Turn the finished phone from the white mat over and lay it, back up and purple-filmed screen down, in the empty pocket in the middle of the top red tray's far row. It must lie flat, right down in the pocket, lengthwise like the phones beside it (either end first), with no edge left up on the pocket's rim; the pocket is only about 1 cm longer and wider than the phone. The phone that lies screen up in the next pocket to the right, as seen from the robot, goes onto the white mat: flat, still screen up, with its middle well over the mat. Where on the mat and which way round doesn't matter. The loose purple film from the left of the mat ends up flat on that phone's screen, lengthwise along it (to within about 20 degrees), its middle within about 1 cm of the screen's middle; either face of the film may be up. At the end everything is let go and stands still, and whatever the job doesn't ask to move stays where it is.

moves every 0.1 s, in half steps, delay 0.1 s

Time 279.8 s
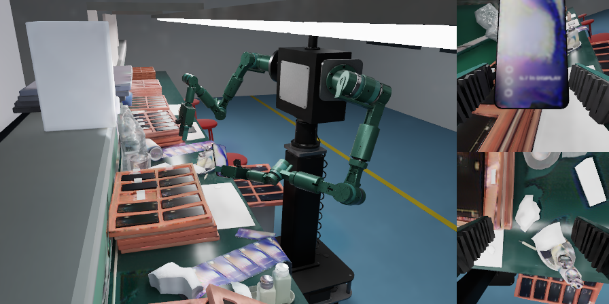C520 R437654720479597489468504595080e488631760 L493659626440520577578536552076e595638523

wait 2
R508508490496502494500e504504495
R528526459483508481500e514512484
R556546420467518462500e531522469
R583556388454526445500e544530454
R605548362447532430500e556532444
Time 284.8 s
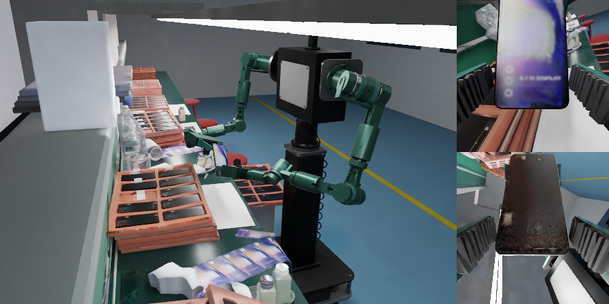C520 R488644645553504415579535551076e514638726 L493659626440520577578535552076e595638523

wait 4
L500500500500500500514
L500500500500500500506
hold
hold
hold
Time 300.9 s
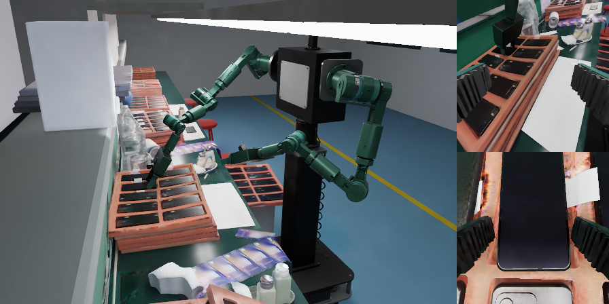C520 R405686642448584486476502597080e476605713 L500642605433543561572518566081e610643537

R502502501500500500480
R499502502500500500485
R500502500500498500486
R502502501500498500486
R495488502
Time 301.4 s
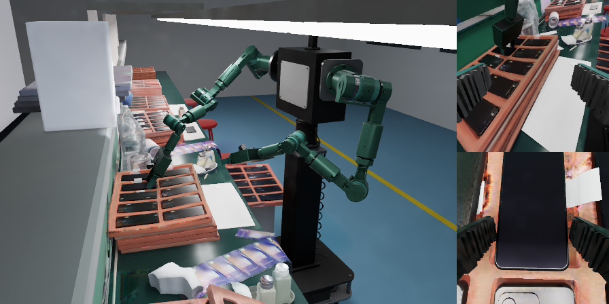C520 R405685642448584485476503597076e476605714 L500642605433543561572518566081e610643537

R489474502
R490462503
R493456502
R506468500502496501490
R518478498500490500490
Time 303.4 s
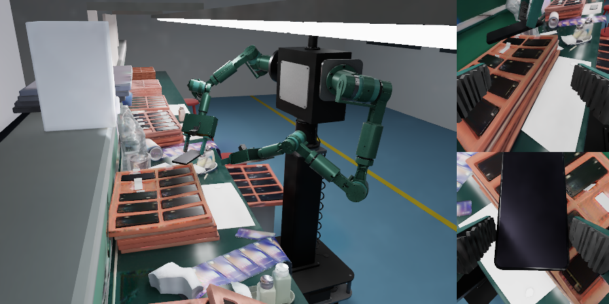C520 R464643640481585451407501537076e463602742 L500642605433543561572518566081e610643537

R569456497499468502490
R549468499500478500490
R530480498500486500490
R513490498500494500490
R504496499
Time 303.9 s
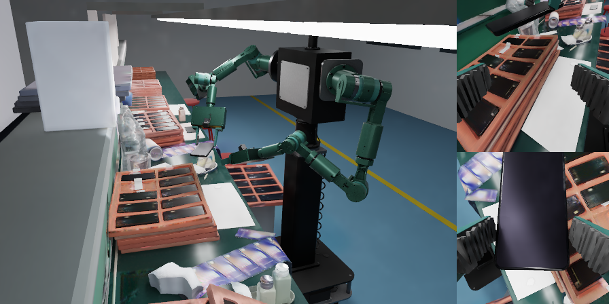C520 R475636640490585448402501520076e461598741 L500642605433543561572518566081e610643537

hold
hold
R504508495500498500490e503502499
R513532481501492498490e508512495
R529566466500486494490e517524489
R546596455501480492490e524534485
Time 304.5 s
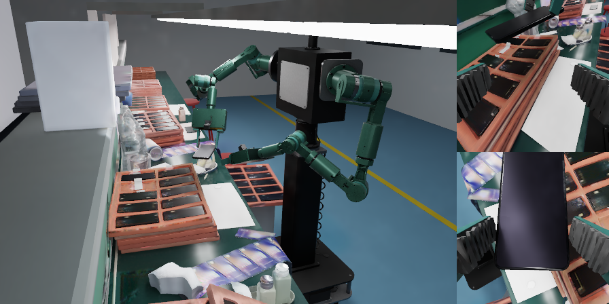C520 R477643636495585447401503514076e464601739 L500642605433543561572518566081e610643537

R554622456500476494490e530540483
R562640459499476496490e536546483
R565650466499476497490e541548481
R567652480500476500490e540546483
R566646488497476503490e542542483
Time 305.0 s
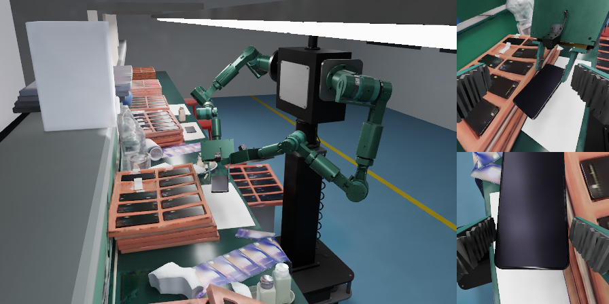C520 R493681627509585448401505491076e472611735 L500642605433543561572518566081e610643537

R557632501497478508490e538538488
R549610507497480508490e534532489
R538582507498484506490e527524491
R524546504499492504490e517514495
R510516502e507504498
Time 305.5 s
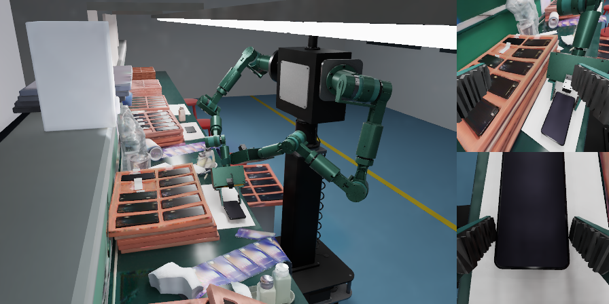C520 R504706628512584448403499475076e480619733 L500642605433543561572518566081e610643537

hold
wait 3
R500502500
R503504499
R502504501
R503502499
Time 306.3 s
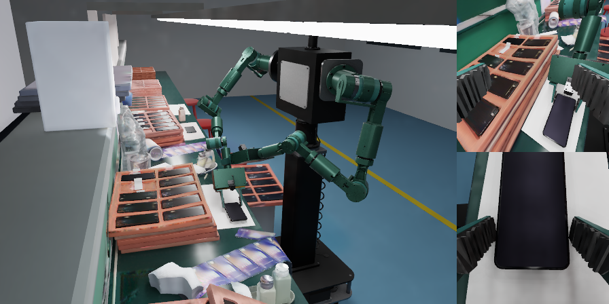C520 R505707627512584447403498475076e481619732 L500642605433543561572518566081e610643537

R502504501
R502506501
R502506501
R502504501
R502504501
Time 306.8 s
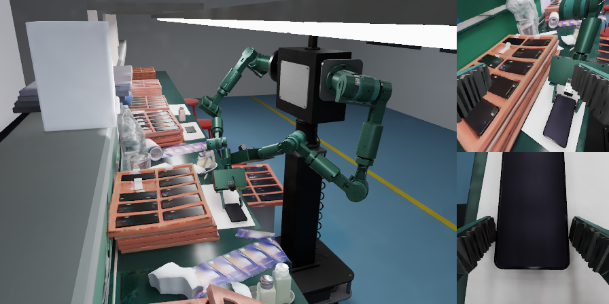C520 R505708628512584447403499475076e481620732 L500642605433543561572518566081e610643537

R500504500
R500504500
R500504500
R500504500
hold
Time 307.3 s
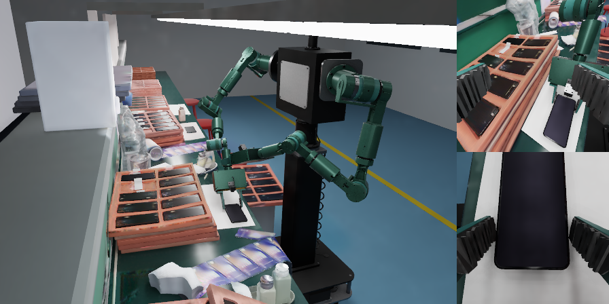C520 R505709628512584447403498475076e482620732 L500642605433543561572518566081e610643537

R502504501
R503504499
R500504500
R500500500
R500500500
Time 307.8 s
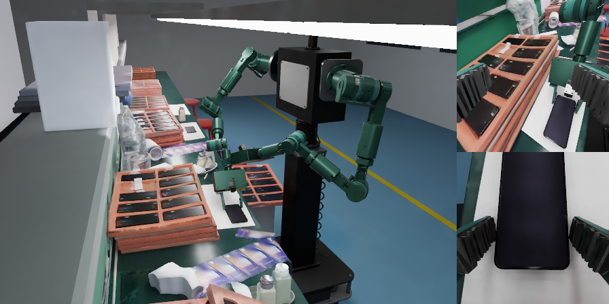C520 R505709627512584447403499475076e482620732 L500642605433543561572518566081e610643537

hold
hold
R500500500500500500514
R500500500500500500506
hold
hold
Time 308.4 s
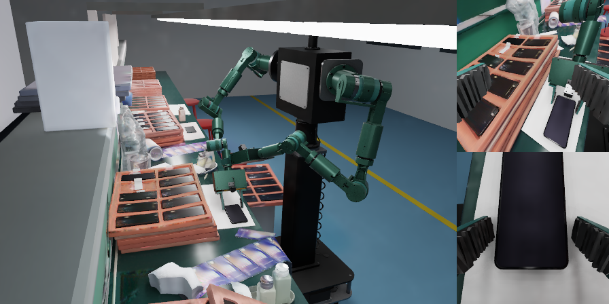C520 R505709627512584447403498475081e481620733 L500642605433543561572518566081e610643537

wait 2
R498488506
R495476513
R492456535492500497500
R485440554487500495500
R477440575482502496500
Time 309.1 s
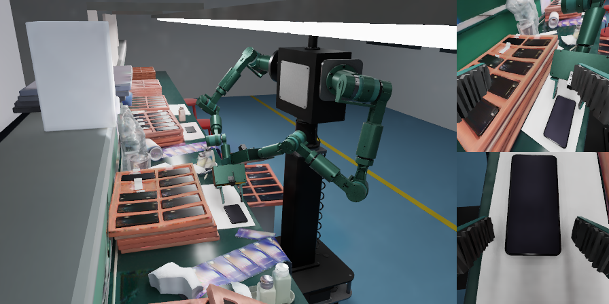C520 R504699633514581442403499475081e477617743 L500642605433543561572518566081e610643537

R476440583479502494500
R476444585479502493500
R478446577481502493500
R483462558487500495500
R488478538492500497500
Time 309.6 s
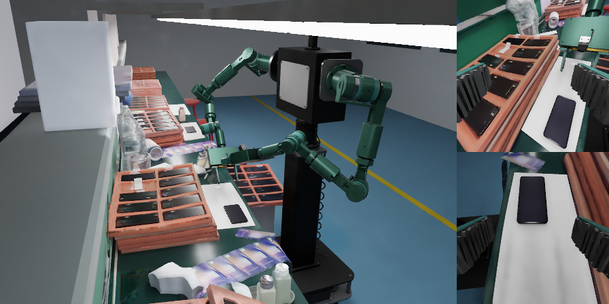C520 R499685653518568429403500476081e469609768 L500642605433543561572518566081e610643537

R494488517
R499498504
hold
hold
L502516501500500494500e497500501
L503558503497496478500e485500505
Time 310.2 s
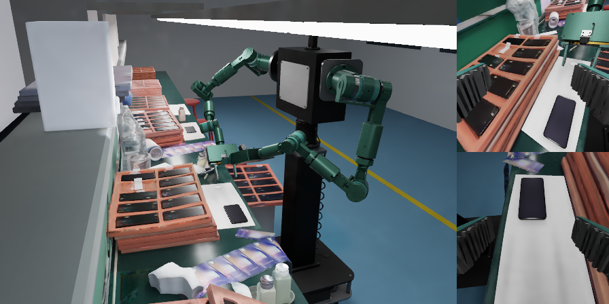C520 R498683655518567428403501476081e468606772 L500643605434544561573518566081e608643537

L506608500492492459500e469500508
L517646493486488444500e457500512
L531666479480482433500e448498515
L542666460473474428500e440496519
L552654438466468430500e440494519
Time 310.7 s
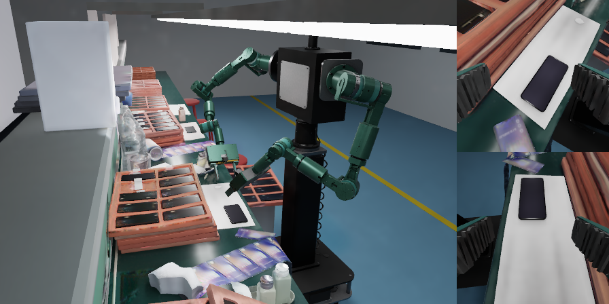C520 R498683655518567428403501476081e468606772 L508684600462582542562489578081e599643540

L560628424461466437500e443490518
L558596415460464447500e450490516
L551564417463466457500e454490515
L537536433469474469500e464490512
L521516461480486484500e478494507
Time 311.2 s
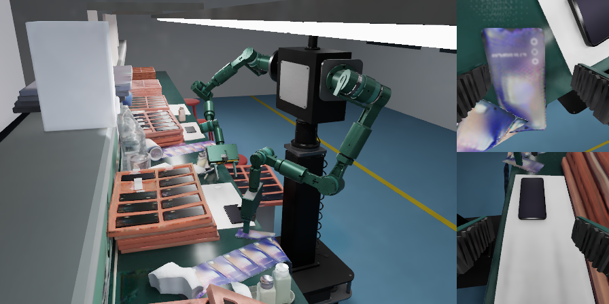C520 R498683655518567428403501476081e468606772 L523708579498600504530497595081e587641544

L505504487493496495500e492498504
hold
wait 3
L501504498
L501506498
L501508498
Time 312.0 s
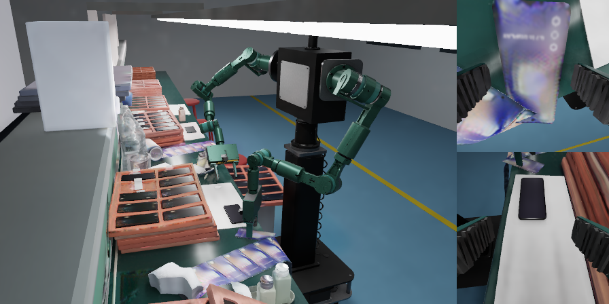C520 R498683655518567428403501476081e468606772 L523709577500600501528499596081e585640545

L501508498
L500506500
L500508500
L500508500
L500508500
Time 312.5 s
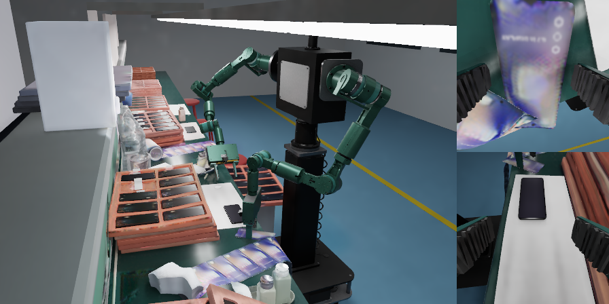C520 R498683655518567428403500476081e468606772 L523711577500600501528499596081e585640545

L500506500
L500506500
L500506500
L500504500
L500500500
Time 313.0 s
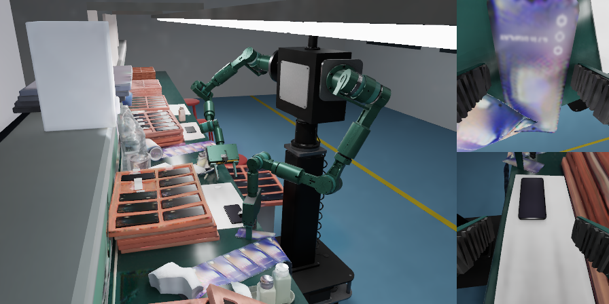C520 R498683655518567428403500476081e468606772 L523712577500600501527499596081e585640545

hold
hold
L502498501
L502496501
hold
hold
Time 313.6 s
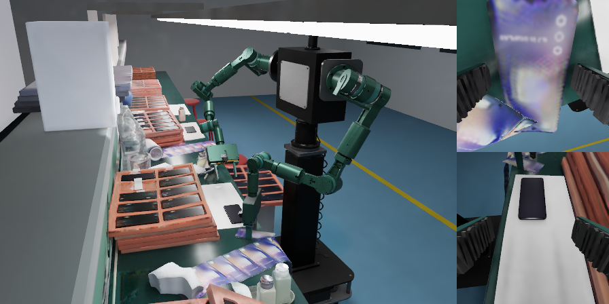C520 R498683654518567428403500476081e468606772 L523712577500600501528499596081e585640545

hold
L500502500
hold
L500502500500498500495
L500502500500498500495
L500500500500500500492
L500500500500500500492
L501502498500500500492
L500500500500500500492
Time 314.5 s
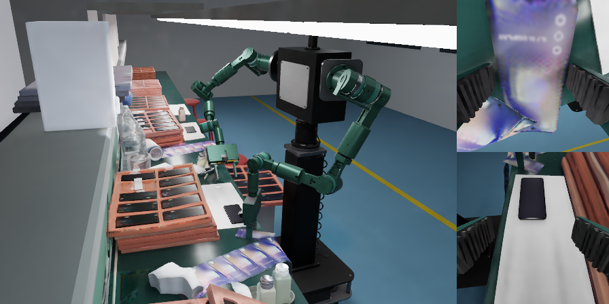C520 R498683654518567428403500476081e468606772 L523712577500600501528499596070e585640545

L500500500500500500493
L500500500500500500495
L500500500500500500495
L495492502500500500506
L490486503
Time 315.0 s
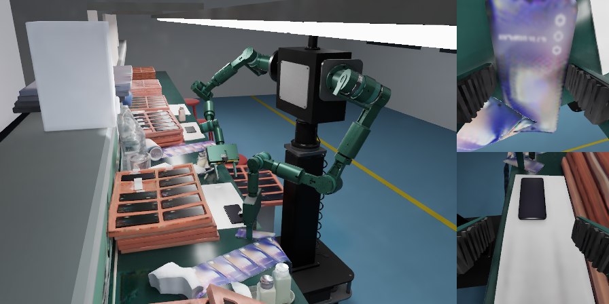C520 R498683654518567428403500476081e468606772 L523712577500600501528499596069e584640545

L483490507
L475496510
L473496511
L478498509
L478498507
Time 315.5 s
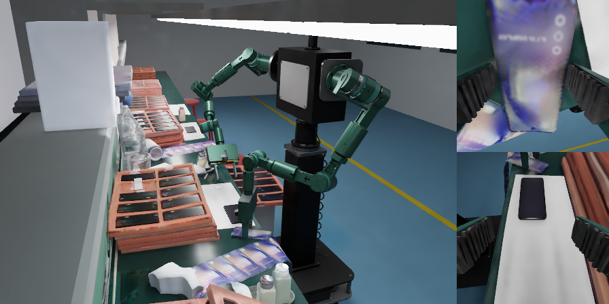C520 R498683654518567428403500476081e468606772 L518710578500600500527500596069e580639547

L476496506
L476496506
L480496508
L483496507
L486488514
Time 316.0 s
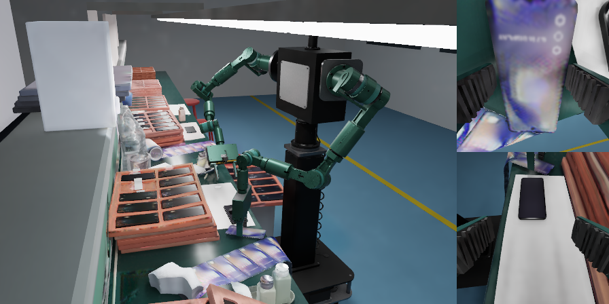C520 R498683654518567428403500476081e468606772 L512710580500600500527500596069e575637550

L487478523
L491470524
L494464523
L496480511
L497496503e497498490
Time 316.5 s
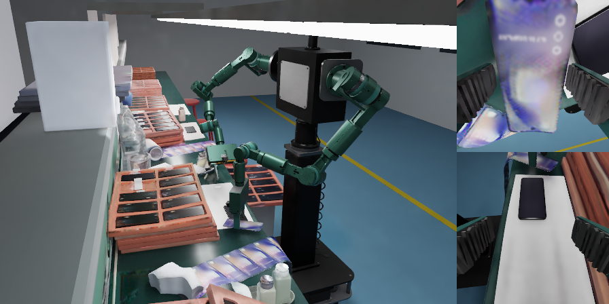C520 R498683654518567428403500476081e468606772 L510703585500600501527499596069e571635552

Le498500489
hold
hold
hold
L499498508502504501500e499500497
L494494530505514504500e487494500
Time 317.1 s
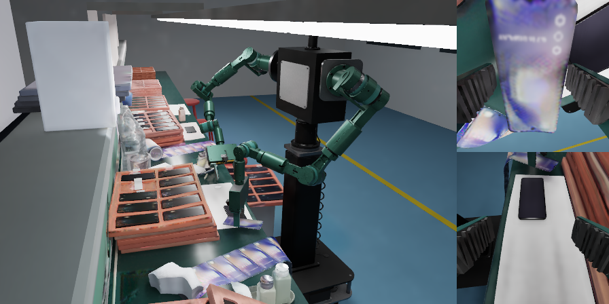C520 R498683654518567428403500476081e468606772 L510703587500600501528499596069e569634552

L485490558507528505500e473484503
L483486581507540505500e456474510
L486486593507548505500e448466513
L490488598505554504500e441460517
L499492591503554503500e440454519
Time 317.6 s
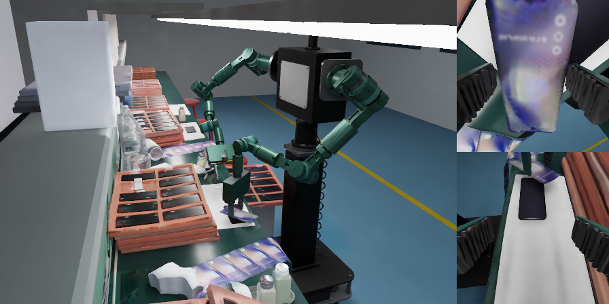C520 R498683654518567428403500476081e468606772 L507700607498600508563495578069e560627554

L505498580501554503500e441450517
L508504560499550502500e444448518
L507510541496548501500e446444519
L503514522494540500500e452446521
L494514504491534501500e457448519
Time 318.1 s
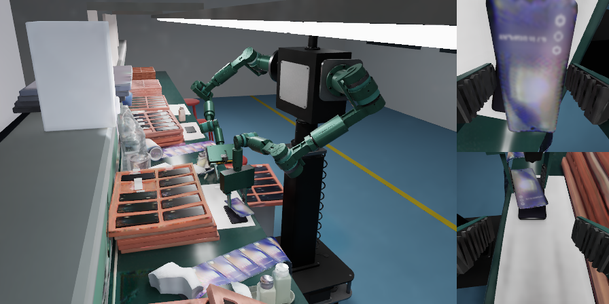C520 R498683654518567428403500476081e468606772 L509702623501600506591497541069e546615559

L490514492491528501500e464452517
L490510488493520502500e473462511
L488508487496512501500e480472508
L493504491496506499500e489484507
L495500496e497494503
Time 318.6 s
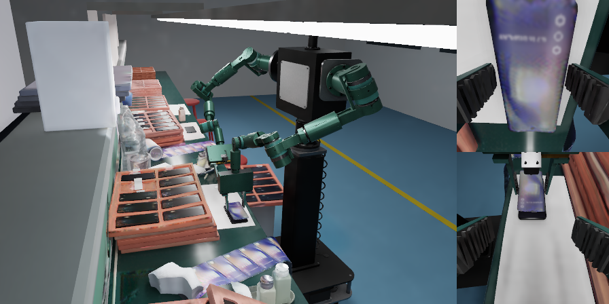C520 R498683654518567428403500476081e468606772 L507705620501600500597499525069e539606562

hold
hold
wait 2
L501508509
L502516518
L502510513
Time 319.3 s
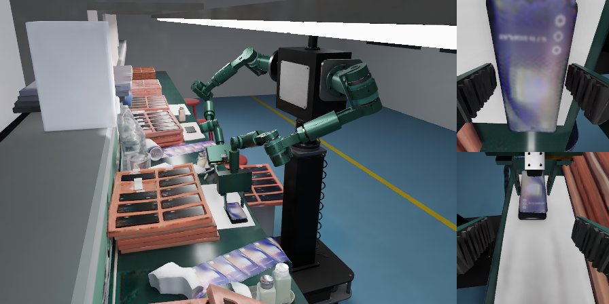C520 R498683654518567428403500476081e468606772 L506706622501600500597499525069e539605565

L502506505
L500506500
L500506500
hold
L500502500500500500514
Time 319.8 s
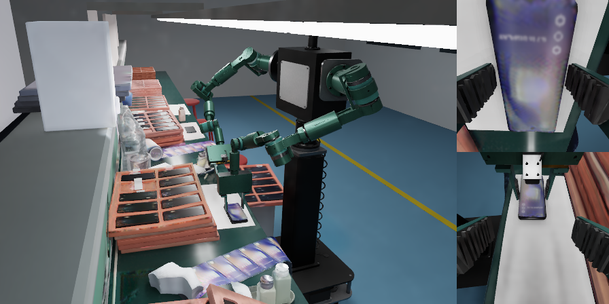C520 R498683654518567428403500476081e468606772 L506708623501600500597499525069e540606567

L500500500500500500511
L500500500500500500506
hold
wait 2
L501488498
L499478496
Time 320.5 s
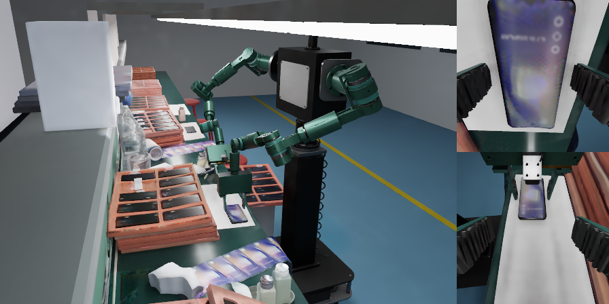C520 R498683654518567428403500476081e468606772 L507707623501600500597499525080e539605565

L500458481
L503440467
L506434449
L512434436
L511438434
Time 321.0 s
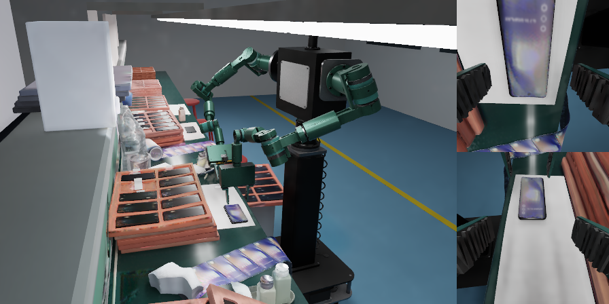C520 R498683654518567428403500476081e468606772 L510693614502600500597498525080e535600552

L511444440
L509460458
L503474474
L502488488
L499496496
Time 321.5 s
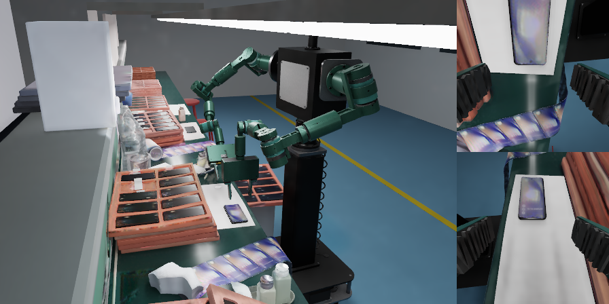C520 R498683654518567428403500476081e468606772 L512683604501600500597499525080e534596539

hold
hold
hold
hold
hold
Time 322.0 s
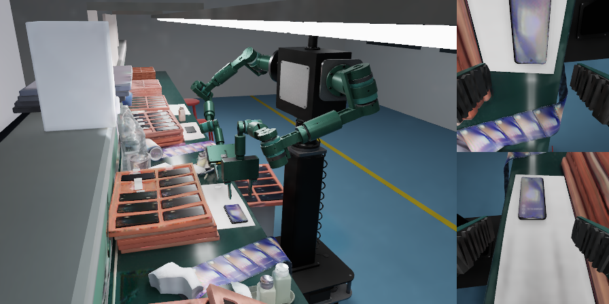C520 R498683654518567428403500476081e468606772 L512683604501600500597499525080e534596539

hold
hold
hold
hold
hold
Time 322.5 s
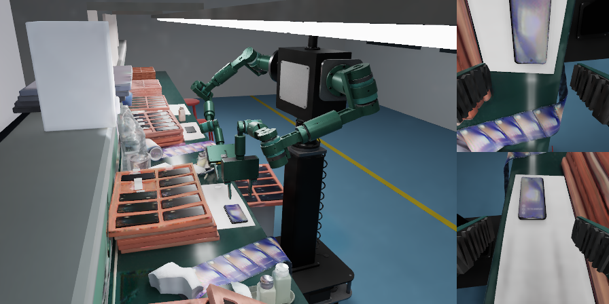C520 R498683654518567428403500476081e468606772 L512683604501600500597499525080e534596539

hold
hold
hold
hold
hold
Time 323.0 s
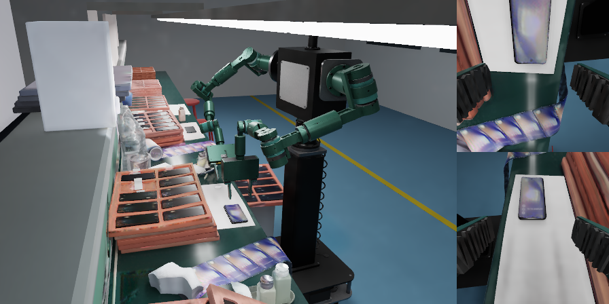C520 R498683654518567428403500476081e468606772 L512683604501600500597499525080e534596539

done
